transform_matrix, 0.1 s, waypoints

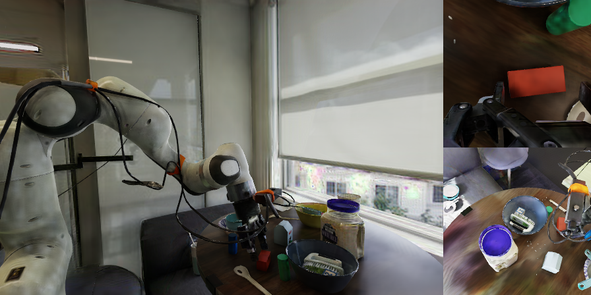R 533 -37 34, 14 -33 -93, -83 -55 7, 82. Camera 156 -548 397, 44 90 -6, 90 -44 -2
matrix: 0.542 -0.829 0.139 0.533 -0.765 -0.555 -0.328 -0.037 0.349 0.071 -0.934 0.034; gripper: 0.082

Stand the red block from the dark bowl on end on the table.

matrix: 0.277 -0.959 0.061 0.543 -0.864 -0.276 -0.421 -0.031 0.421 0.064 -0.905 0.050; gripper: 0.077
